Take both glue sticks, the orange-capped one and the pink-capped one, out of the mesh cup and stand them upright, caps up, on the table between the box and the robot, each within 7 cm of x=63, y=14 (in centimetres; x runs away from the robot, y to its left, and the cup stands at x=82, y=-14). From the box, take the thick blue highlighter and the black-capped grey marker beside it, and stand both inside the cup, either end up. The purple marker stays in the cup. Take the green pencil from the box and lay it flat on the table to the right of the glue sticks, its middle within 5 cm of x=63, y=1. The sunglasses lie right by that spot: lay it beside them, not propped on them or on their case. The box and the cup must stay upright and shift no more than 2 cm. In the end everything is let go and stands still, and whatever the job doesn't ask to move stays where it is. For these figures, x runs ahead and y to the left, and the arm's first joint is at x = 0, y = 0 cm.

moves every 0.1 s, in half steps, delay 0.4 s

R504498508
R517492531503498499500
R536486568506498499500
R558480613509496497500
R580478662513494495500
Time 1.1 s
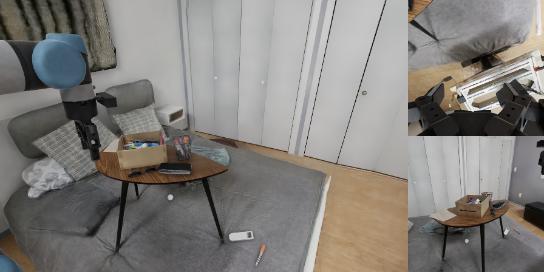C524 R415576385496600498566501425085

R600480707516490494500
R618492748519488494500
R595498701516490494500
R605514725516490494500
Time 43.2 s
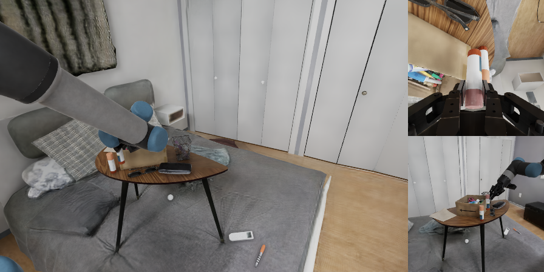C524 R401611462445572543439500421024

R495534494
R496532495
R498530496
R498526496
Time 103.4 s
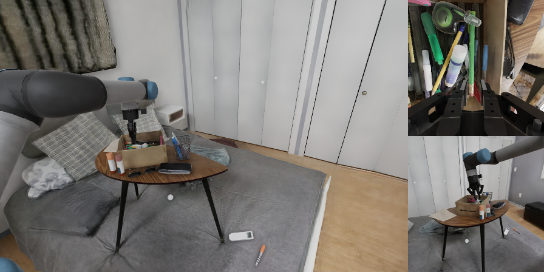C524 R408617489503598480522480405018

R498530496
R498530496497502501500
R498530496
R498530496
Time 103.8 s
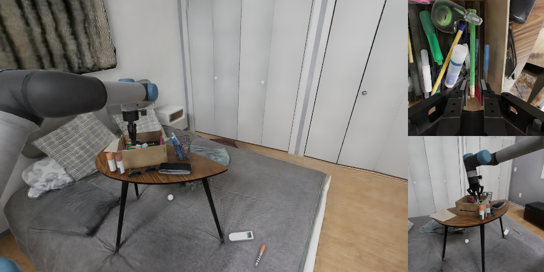C524 R407618489502598480521480404018

R499528494
R499526494
R501526496
R499524497
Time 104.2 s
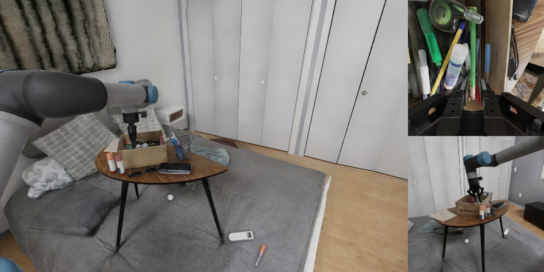C524 R407621489502598480521480404018

R499524497
R499522497
R499520497
R499520497
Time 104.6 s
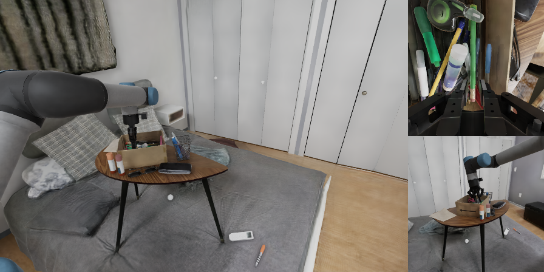C524 R407622489502598480521480404018

R499520497
R499520497
R499520497
R499520494
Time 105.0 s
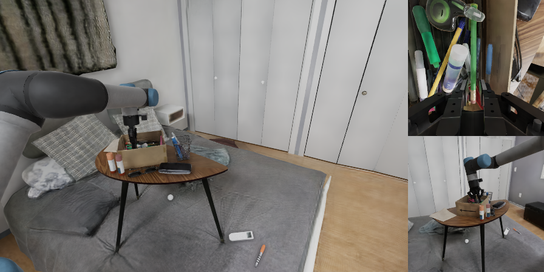C524 R407624489502598480521480404018

R499520494
R499520494
R499520497
R499518497
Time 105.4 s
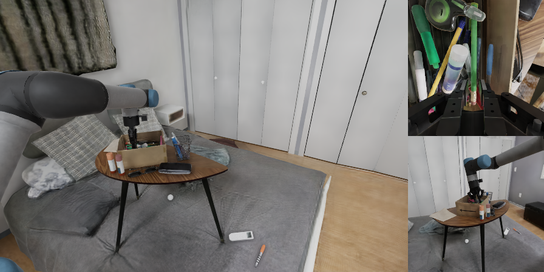C524 R407625489502598480521480404018

R499516497
R499514497
R499514497
R499512497
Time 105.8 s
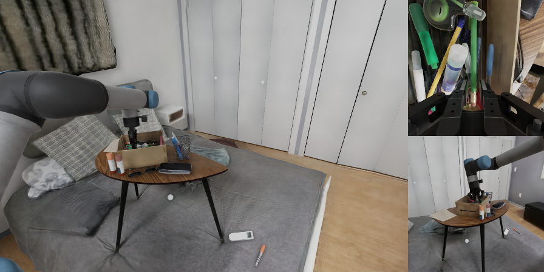C524 R407626488502598480521480404018

R499512497
R499508497
R500506500
hold
hold
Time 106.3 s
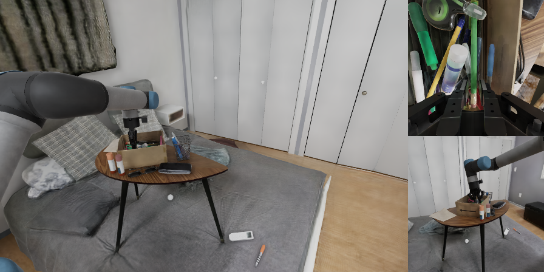C524 R407627488502598479521479404018

hold
R500496500
R500494500
R500494500
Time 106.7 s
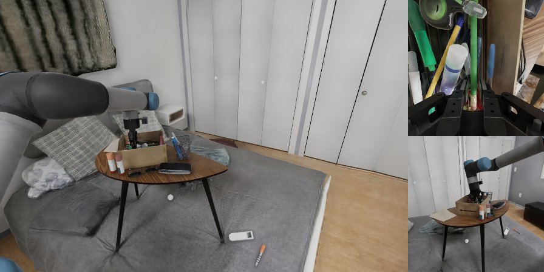C524 R407628488502598478521479405018

R500494500
R500494500
R500496500
R500496500501500498482
R500496500500500500482
R500498500500500500482
hold
R500500500500502500491
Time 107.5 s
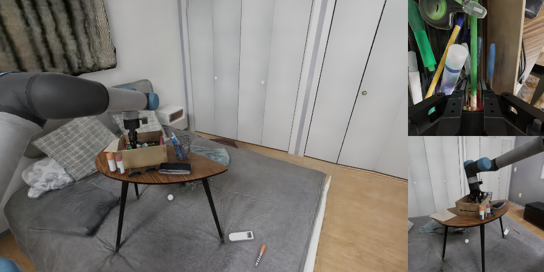C524 R407628488502598479521479404018

R500500500500502500494
R500500500500500500494
R500500500500500500494
hold
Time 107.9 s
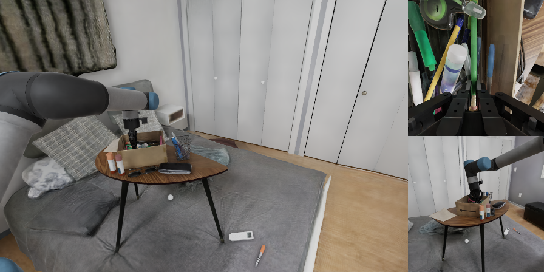C524 R407628488502598479521479404006

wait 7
R500492500499500509494
R500482500497500515494
R500474500496500524494
R502466501494500530494
R502468501494502530494
R502472501494504530494
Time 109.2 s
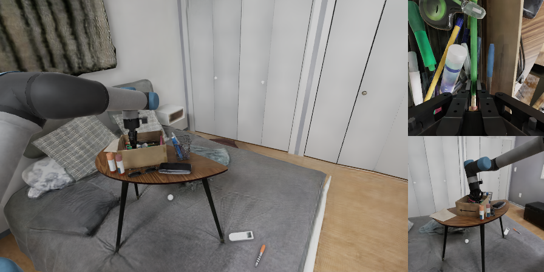C524 R407627488501598478520479404006

R502480501496514524494
R500488500498524518494
R500494500498534511494
R500498500498540506494
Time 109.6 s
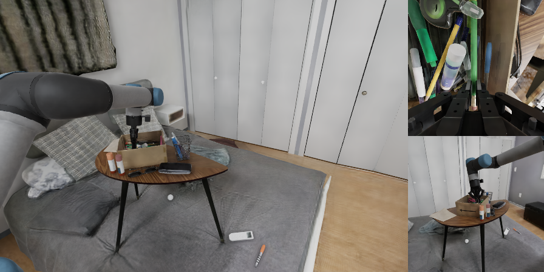C524 R407623488490597477522479405006

R501498498498536503494
R501496498500528500494
R501486498498518492494
R501476498500510483494
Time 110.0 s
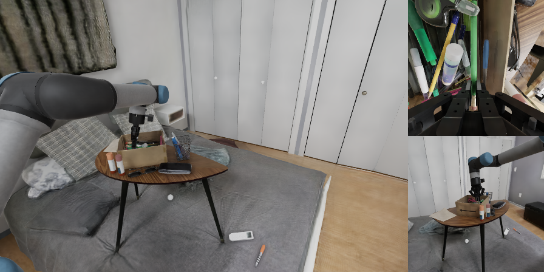C524 R407621488481595477516480403006

R501476498500504483494
R500468500500498478494
R498462499502492480494
R498456499500488478494
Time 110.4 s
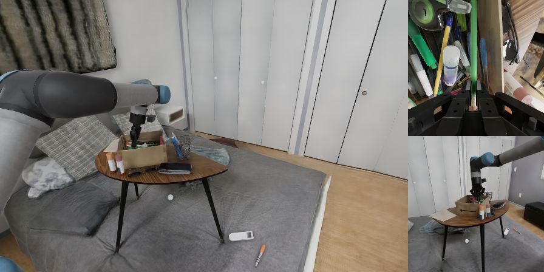C524 R407620488478595479505479402006

R501460488502488480494
R505464479502488482494
R505474479503490488494
R505484472506492492494
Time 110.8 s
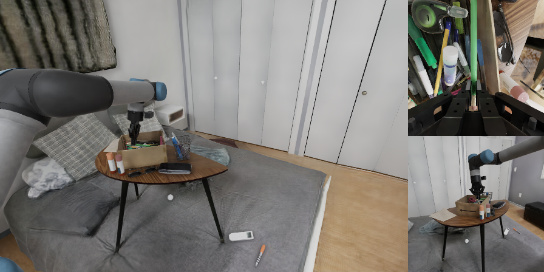C524 R408617488486597479503479402006

R507494466506496495494
R507500461505496496494
R511504456507498497494
R513506453
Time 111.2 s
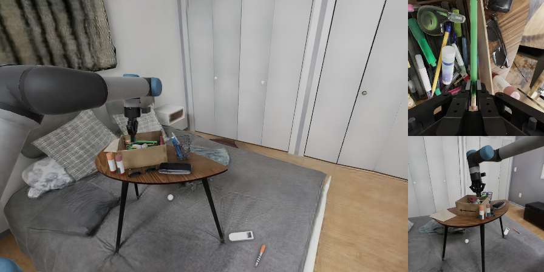C524 R408612486494598479506480402006

R512504462
R512506462
R513506463504500498494
R514506459506500499494
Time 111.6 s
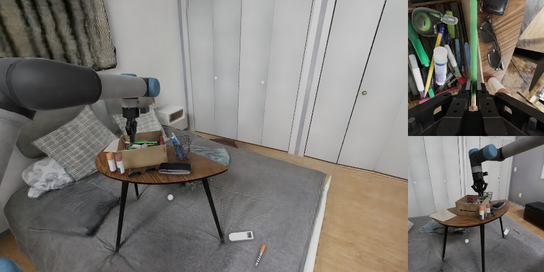C524 R409612482496598482508482402006

R516506455506498499494
R516506453506498499494
R516508453506498499494
R514508454506500499494
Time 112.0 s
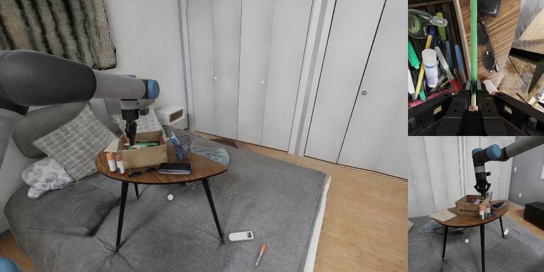C524 R410612477496598483508483402006

R516510455507500497494
R518512456507500497494
R521516456508498498494
R522518457508498498494
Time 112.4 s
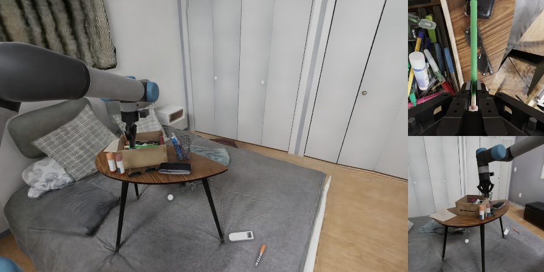C524 R412613472497599485508486401006

R522518457508498498494
R519516462506500499494
R519520465507500497494
R520522468507500497494
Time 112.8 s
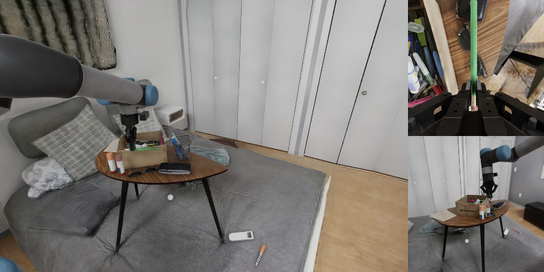C524 R414614467497599488508489401006

R522526469508498498494
R524528468508498498494
R524530468508498498494
R521526473508498498494
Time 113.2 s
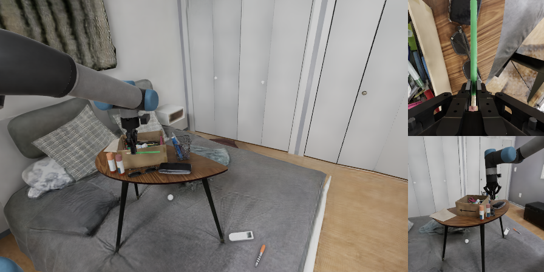C524 R416616462498600491509491401006

R519530476507500500494
R517534478506500499494
R516538480506500499494
R516542480
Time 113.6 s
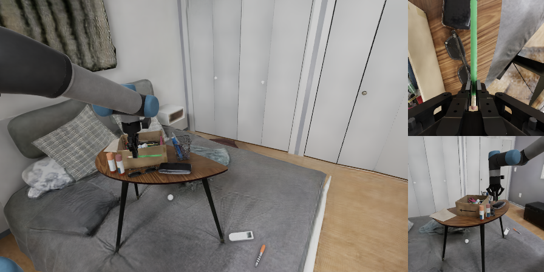C524 R419619458499600495509495401006

R514536483506500499494
R510538485
R508540488
R506544492
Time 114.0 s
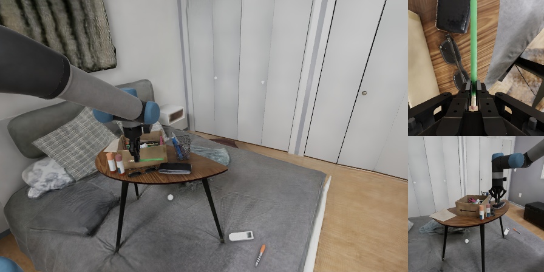C524 R421622456499600497509497400006

R505546493
R503546495
R503544495
R501540496
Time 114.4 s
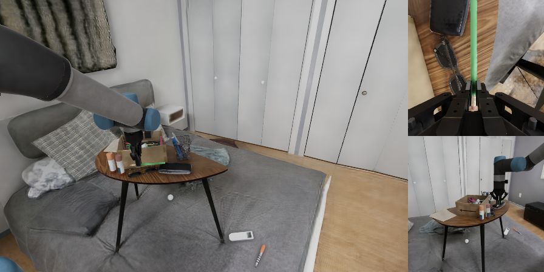C524 R422627454500600499509499400006

R501538496
R501536496
R499534497
R499532497
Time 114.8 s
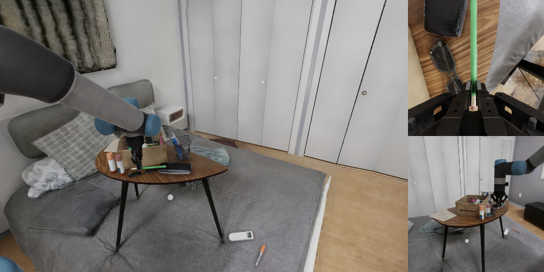C524 R423631454500600500509500400006

R499530497
R499528497
R499526497
R499524497
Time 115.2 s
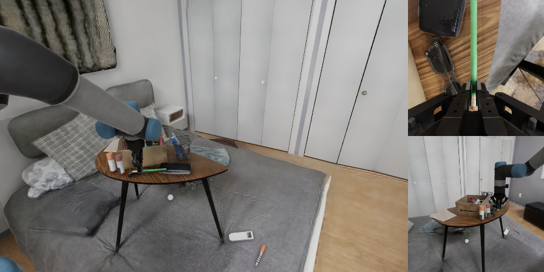C524 R423634453500600500509500400006

R499522497
R499520497
R499520497
R499516497
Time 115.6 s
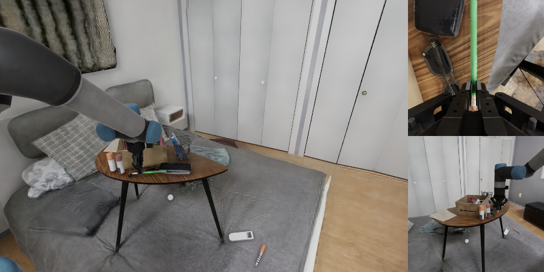C524 R423637453500600500509500400006

R499516497
R499516497
R499516497
R499516497
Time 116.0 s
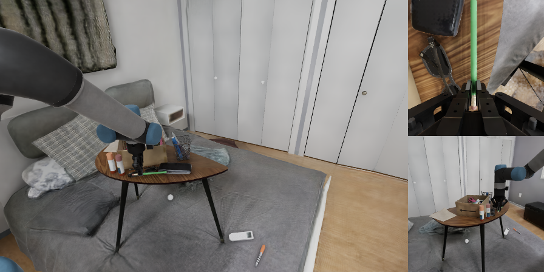C524 R423638453500600500509500400006

R499516497
R499518497
R499518497
R499518497
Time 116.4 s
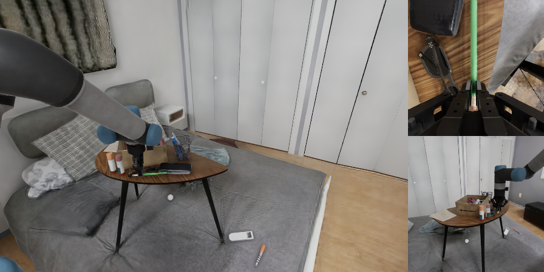C524 R423639453500600500509500400006

R499518497
R499516497
R499514497
R499512497
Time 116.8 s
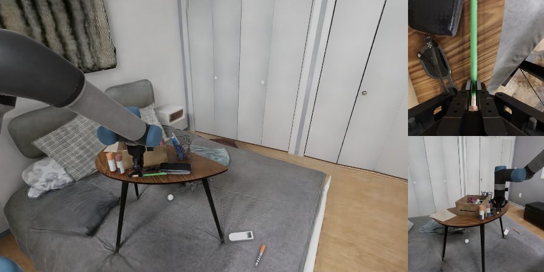C524 R423640454500600500509500400006

R499510497
R499508497
R499506497
hold
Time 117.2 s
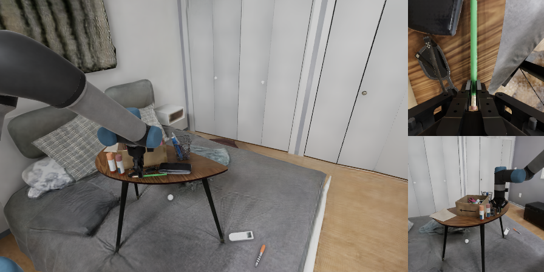C524 R423641454500600500509500400006

hold
hold
hold
hold
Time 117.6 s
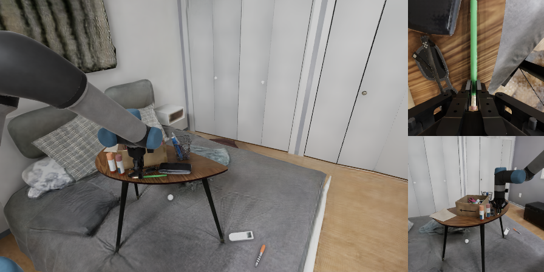C524 R423642453500600500509500400006

R502498501502500501514
R502498501500500500509
R502498501500500500509
R499498502501500498509
R499498502501500498505
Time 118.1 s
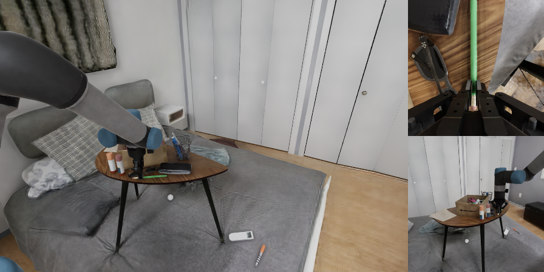C524 R423643453499600499509499400006

hold
hold
hold
hold
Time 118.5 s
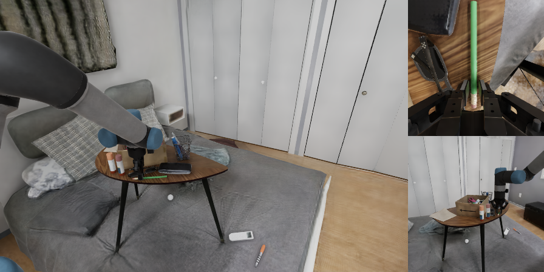C524 R423643453499600500509500400016

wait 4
R500488500
R501476498
R501466498
R502460501
R502454501
R503452502
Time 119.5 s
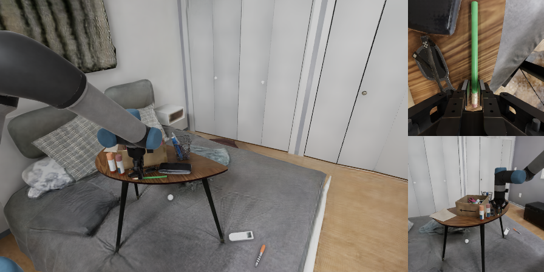C524 R422642453500600500509500400015

R503452502
R503462502
R503474502
R502484504
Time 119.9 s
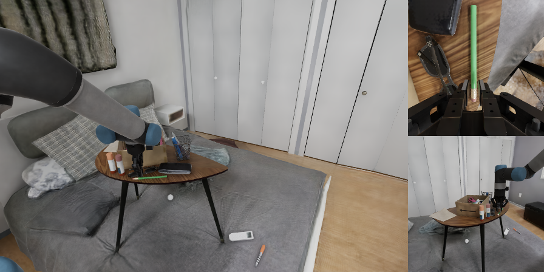C524 R422638453500600500509500400015

R502490504
R502494504
R502498501
hold
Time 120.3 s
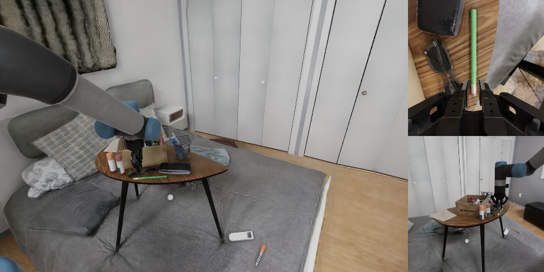C524 R422633453500600500509500400015

hold
R500496490500498500540
R498488482500498500540
R496480471500498500540
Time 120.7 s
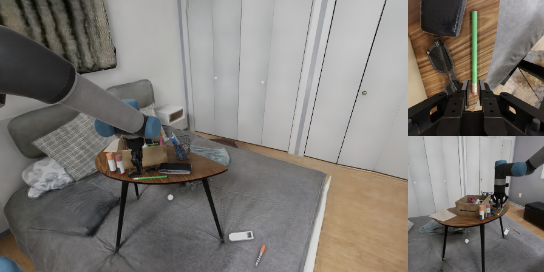C524 R423632453500600500509500400015

R495476465499500502540
R495478465499500502540
R494478462499500502540
R493476461499500502532
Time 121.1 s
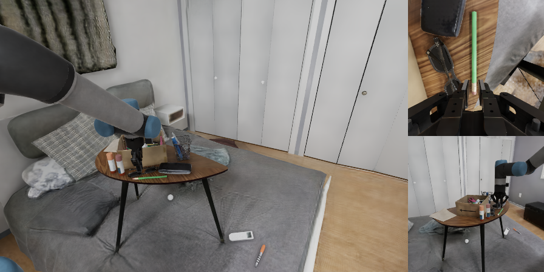C524 R423631453500600500510500400020

R494476459500500500530
R492474458500500500525
R492474458500500500513
R493474457
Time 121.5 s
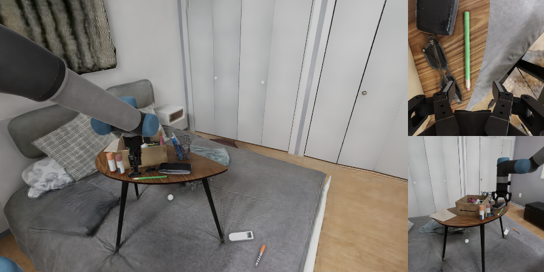C524 R422628449500600500510500400058

R492476458
R493476457
R493474457
R493474457
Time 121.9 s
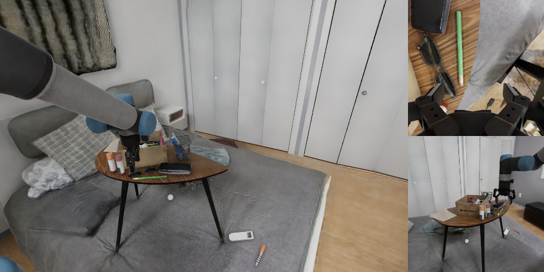C524 R421625445500600501509501400085

R494478462
R495486472
R496492481
R496498488
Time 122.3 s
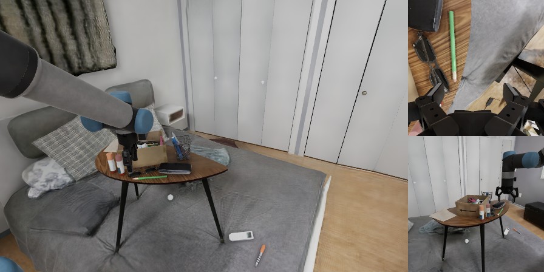C524 R421621440500600501509501400085

R498502492
R499504494
R499504494
R499504494
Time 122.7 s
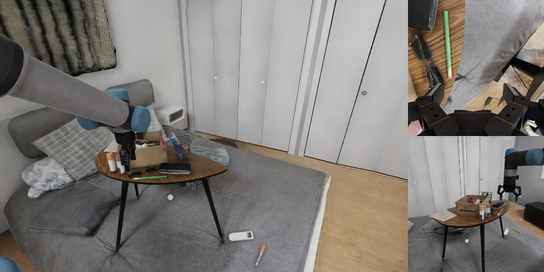C524 R420618437500600501509501400085

R499504497
hold
hold
hold
hold
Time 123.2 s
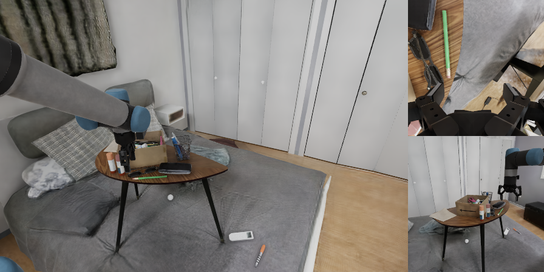C524 R420618436500600500509500400085

hold
hold
hold
hold
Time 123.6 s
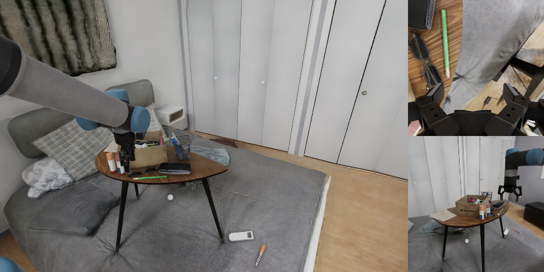C524 R420619436500600500510500400085

hold
hold
hold
hold
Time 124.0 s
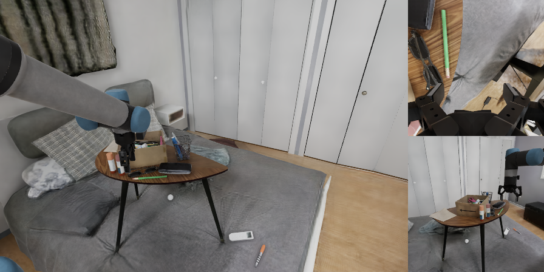C524 R420619436500600500510500400085

hold
hold
hold
hold
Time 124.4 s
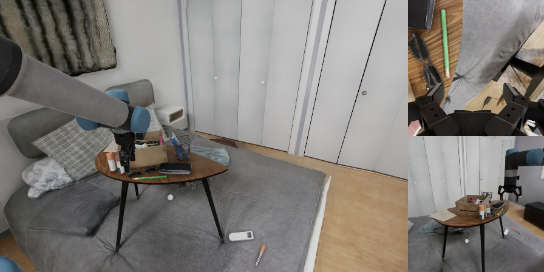C524 R420619436500600500510500400085

done
